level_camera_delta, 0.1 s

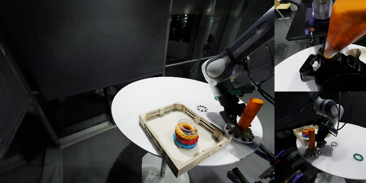R 462 396 355, 29 71 -64, -93 3 -38, 65. Camera 445, -2 48 88, 100 4 0

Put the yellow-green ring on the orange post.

R497510498501500503460
